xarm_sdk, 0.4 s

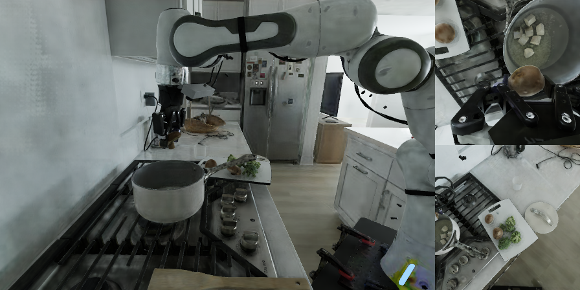R 602 405 228, 8 4 -100, -42 91 0, 57. Camera 51 754 421, 67 -68 -30, -70 -71 2
arm.set_servo_cartesian([601.7, 405.5, 227.5, 180.0, 4.8, -155.3])
arm.set_gripper_position(557)

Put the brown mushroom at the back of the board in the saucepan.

arm.set_servo_cartesian([589.0, 443.5, 216.7, 179.9, 5.0, -152.4])
arm.set_gripper_position(562)
